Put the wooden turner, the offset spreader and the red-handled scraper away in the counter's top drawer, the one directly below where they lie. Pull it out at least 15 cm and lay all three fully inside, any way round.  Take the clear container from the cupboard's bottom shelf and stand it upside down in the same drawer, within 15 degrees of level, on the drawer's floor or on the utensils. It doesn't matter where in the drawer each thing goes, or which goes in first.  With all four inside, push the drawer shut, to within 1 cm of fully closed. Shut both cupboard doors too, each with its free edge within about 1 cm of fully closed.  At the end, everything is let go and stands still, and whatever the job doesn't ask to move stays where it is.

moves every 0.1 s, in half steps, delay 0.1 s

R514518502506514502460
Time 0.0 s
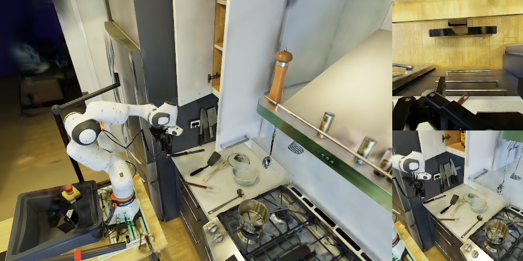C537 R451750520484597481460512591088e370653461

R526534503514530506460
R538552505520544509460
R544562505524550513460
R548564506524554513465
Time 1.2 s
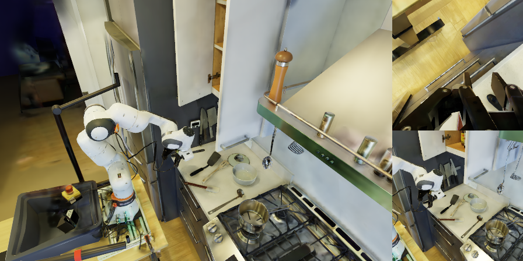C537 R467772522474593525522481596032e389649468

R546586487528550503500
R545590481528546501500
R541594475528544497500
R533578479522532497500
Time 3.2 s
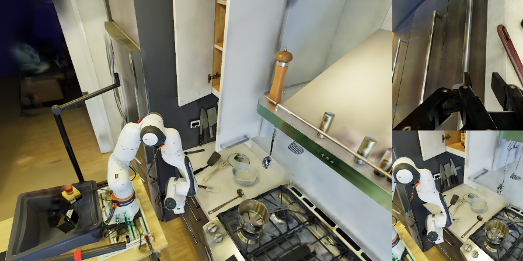C537 R483826506521566572565435540032e447669481

R523530483506510492500
R520524485506510492500
R518520487506508492500
R518518487506508492500
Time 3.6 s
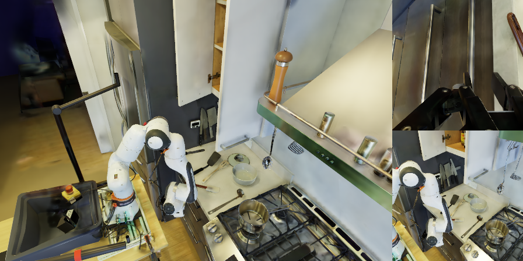C537 R485831505525563573565433536032e453674480

R517520485504508492500
R514516486504508494500
R514510488502506494500
R512504492502506494500
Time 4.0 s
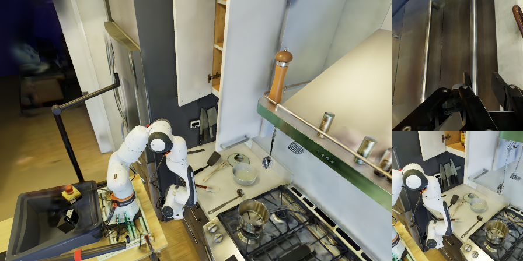C537 R485834504527561574564431534032e456677479

R514500494502504494500
R512498494502504496500
R512498494
R510498494
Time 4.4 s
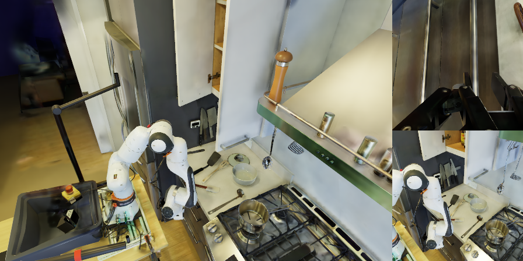C537 R486834504528561574564431533032e456678479

R506500494
hold
hold
hold
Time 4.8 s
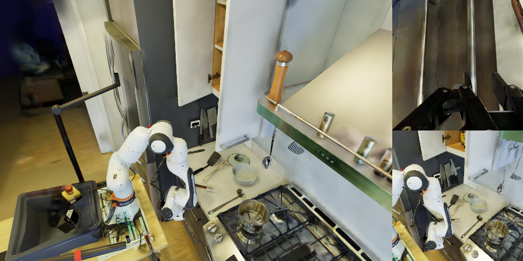C537 R487834503530560574564430531032e457678478

hold
hold
hold
R498500504
R498500504
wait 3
